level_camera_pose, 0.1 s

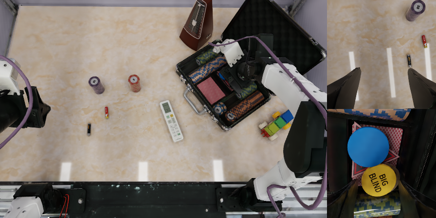R 275 741 356, -14 90 42, 74 -19 65, 61. L -333 562 194, 6 68 73, 100 0 -8, 69. Camera 779, 1 95 31, 100 -1 0
R569685339486590542574481565061 L417640299506568573600500492069

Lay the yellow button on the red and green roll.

R569686339486590542574481565020 L417640299506568573600500492070
